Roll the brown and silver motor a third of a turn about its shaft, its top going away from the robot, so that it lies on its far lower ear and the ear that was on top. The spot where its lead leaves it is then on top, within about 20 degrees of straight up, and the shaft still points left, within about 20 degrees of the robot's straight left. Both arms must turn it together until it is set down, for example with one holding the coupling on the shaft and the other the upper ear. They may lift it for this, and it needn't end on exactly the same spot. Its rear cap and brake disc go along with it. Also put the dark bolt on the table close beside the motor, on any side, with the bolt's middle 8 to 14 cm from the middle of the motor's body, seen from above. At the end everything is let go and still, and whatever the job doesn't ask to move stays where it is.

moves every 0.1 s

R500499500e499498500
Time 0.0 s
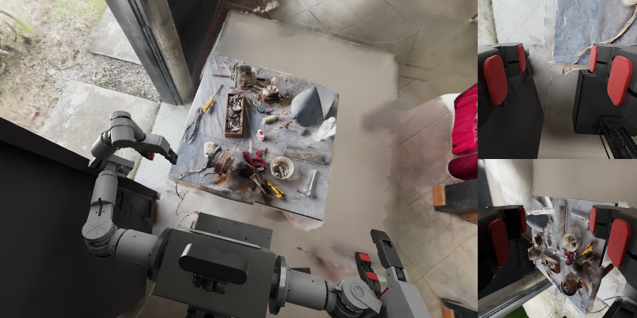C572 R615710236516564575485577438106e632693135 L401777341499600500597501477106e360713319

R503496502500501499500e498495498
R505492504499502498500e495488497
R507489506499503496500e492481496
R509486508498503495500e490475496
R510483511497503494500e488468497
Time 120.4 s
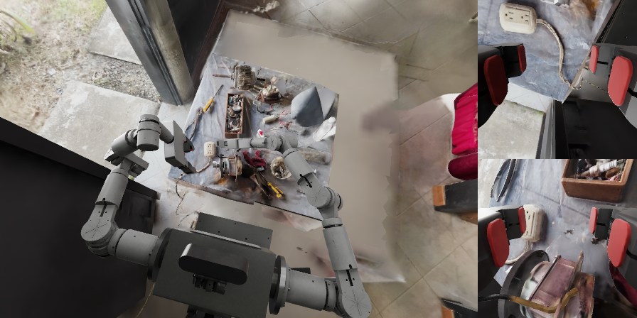C572 R485798372455583534589540521106e569688276 L438777339510599500508500400106e377711324

R505487502
R506488501
R508488501
R509487502
R509487502
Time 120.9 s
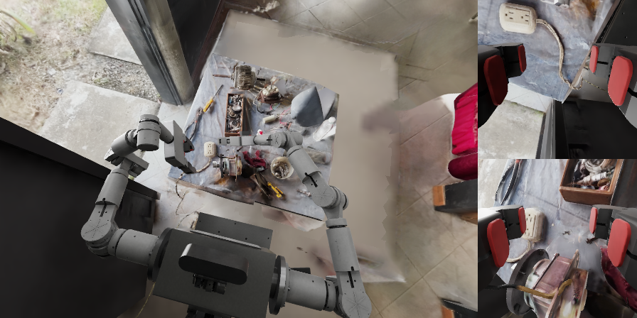C572 R489792372456583534589540521106e572683276 L438777339510599500508500400106e377711324

R508488501
R508488501
R505493501
R502498501
hold
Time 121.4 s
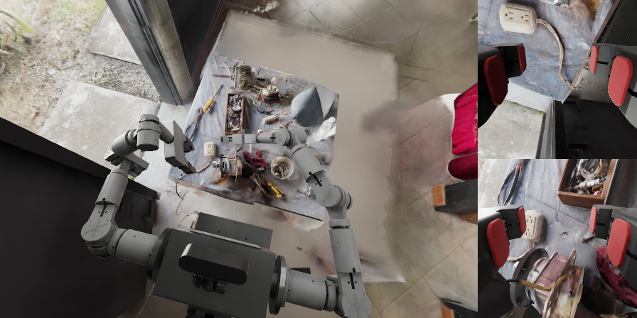C572 R492788373456583534590540520106e574681276 L438777339510599500508500400106e377711324

hold
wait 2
R503505500
R507510500499500500500
R509511500
R508512500498500500500
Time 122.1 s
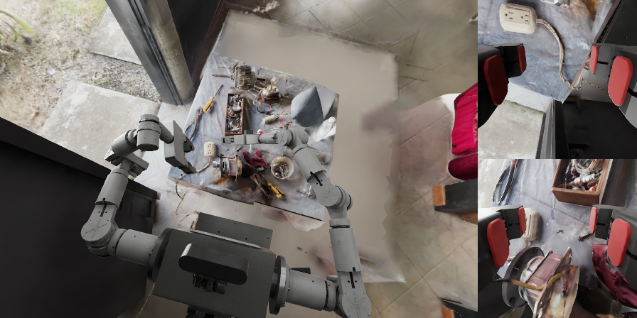C572 R494792373456583533590540519106e575683276 L438777339510599500508500400106e377711324

R507510501
R506511500
R505512499
R505514499
R506514500
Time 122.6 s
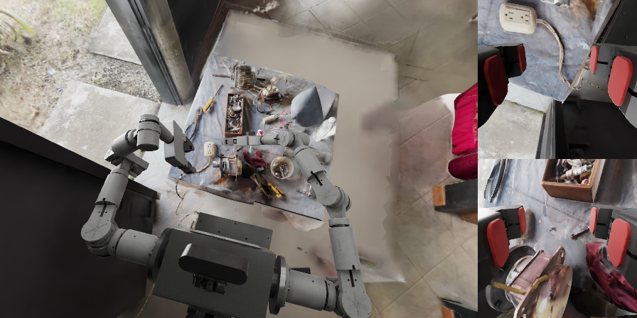C572 R497798372455584532589541519106e576687277 L438777339510599500508500400106e377711324

R504512499
R503512500499500500500e497510501
R502513500e495512501
R501514499
R500511498
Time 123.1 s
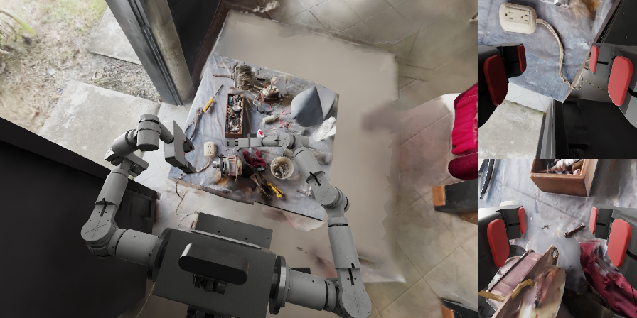C572 R499804372455584531589541518106e577691277 L438777339510599500508500400106e377711324

R501510500
R500510500
R498508499
R496505499
R492503500
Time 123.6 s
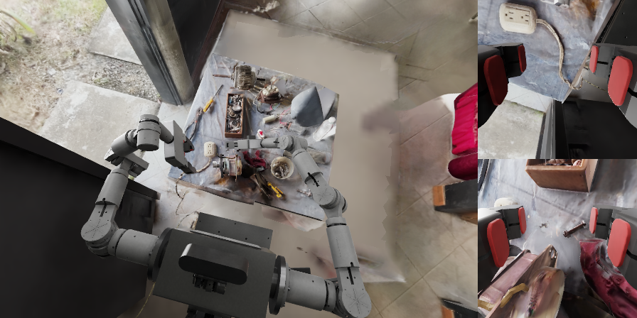C572 R497808372455584531589541519106e576694278 L438777339510599500508500400106e377711324

R490502499
R488501497
R487500497
R486500496
R486500496
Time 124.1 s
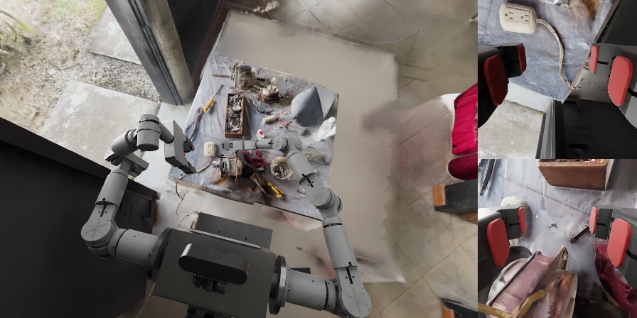C572 R491808371455584531589541519106e571695277 L438777339510599500508500400106e377711324

R491500498
R490501497
R488501497501500500500
R491500498
R492499498
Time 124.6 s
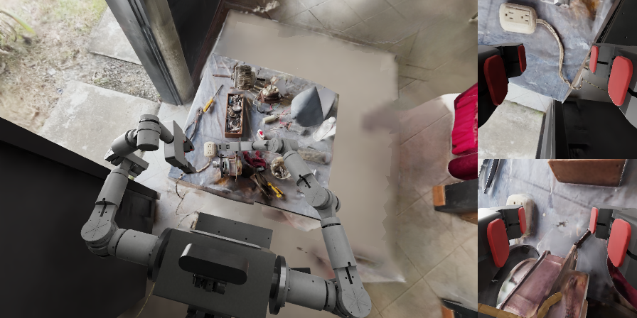C572 R487808370455584532589541519106e569695277 L438777339510599500508500400106e377711324

R500500500
R500500500
hold
hold
hold
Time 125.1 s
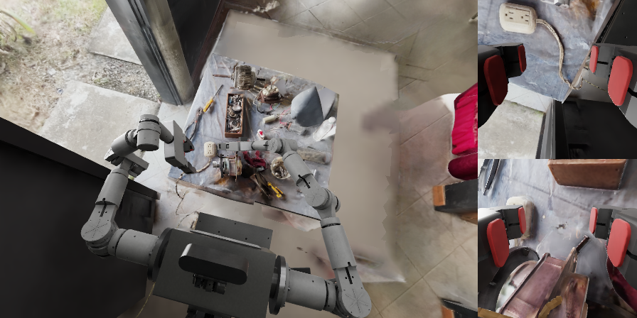C572 R487808370455583533589540519106e569694277 L438777339510599500508500400106e377711324

hold
R500497500
R501495501
R502491502
R503488502
R503486503
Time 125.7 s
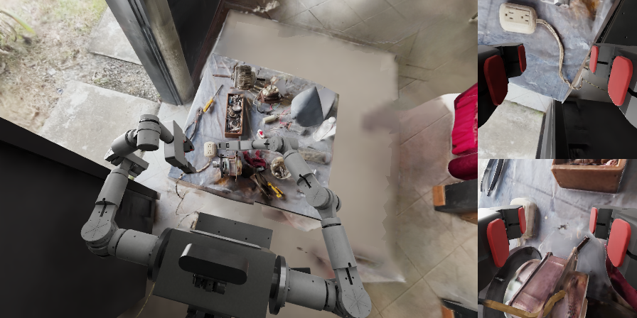C572 R487804371455584532589540520106e569692277 L438777339510599500508500400106e377711324

R504486503
R504486502
R505486503
R504486502
R504486502
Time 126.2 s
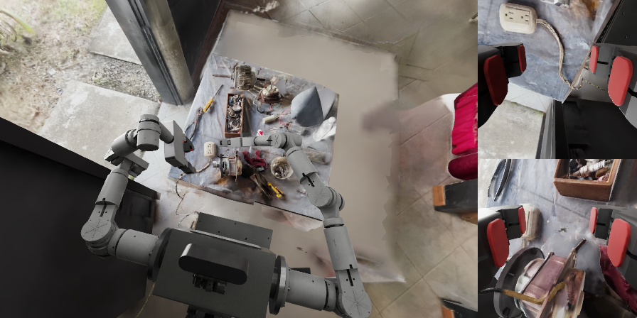C572 R490797372455584532589540520106e571688276 L438777339510599500508500400106e377711324

R503490501
R503491501
R505488501
R506486501
R507486502
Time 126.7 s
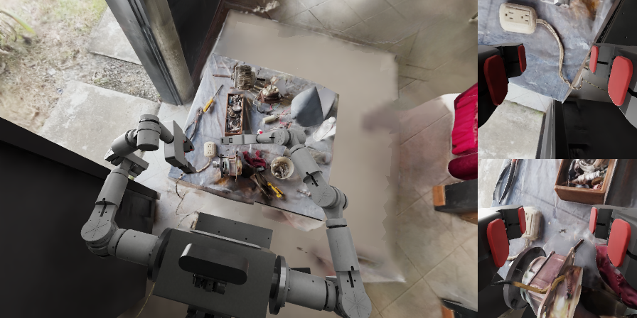C572 R492791372455584532589540520106e572684276 L438777339510599500508500400106e377711324

R506487501
R506487501
R505487501
R505487501
R506487501
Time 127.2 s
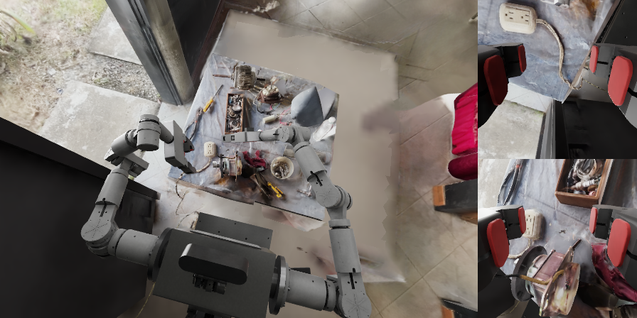C572 R495785373455584532589540520106e574680276 L438777339510599500508500400106e377711324

R507487501
R507487500
R507487500
R507486501
R506487501
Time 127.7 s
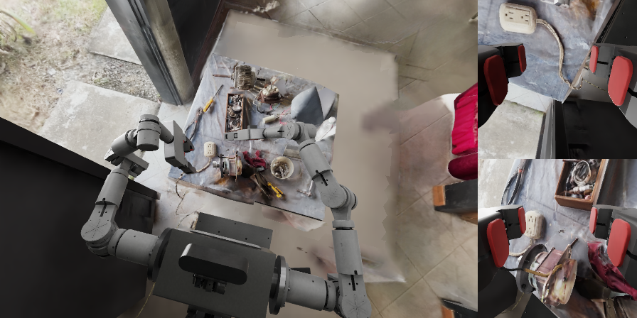C572 R498778373455584532589540520106e576676275 L438777339510599500508500400106e377711324

R505490500
R503495500
hold
hold
hold
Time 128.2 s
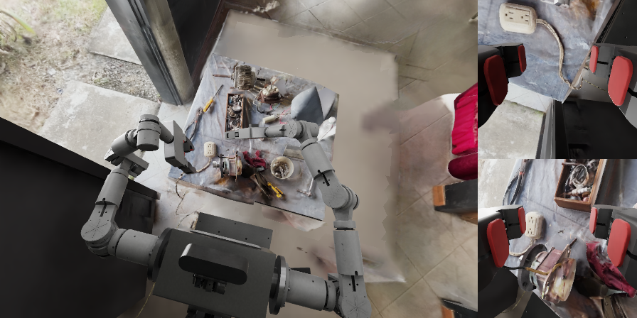C572 R499776373456584532590540520106e577675275 L438777339510599500508500400106e377711324

hold
hold
hold
hold
hold
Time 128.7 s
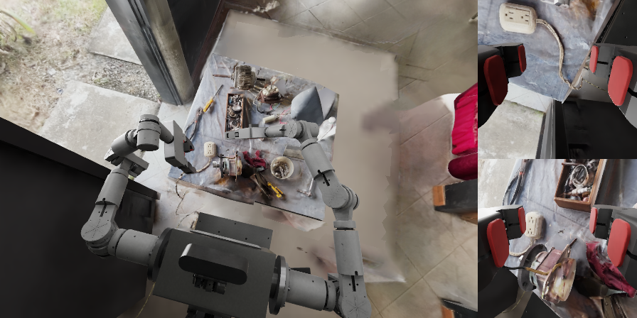C572 R499776373456584532590540519106e577675275 L438777339510599500508500400106e377711324

hold
hold
hold
hold
hold
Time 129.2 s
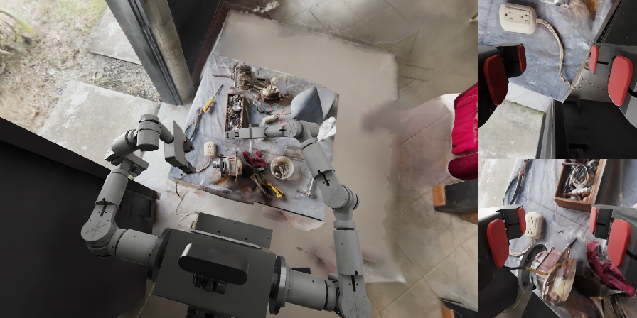C572 R499776373456584532589540519106e577675275 L438777339510599500508500400106e377711324

done
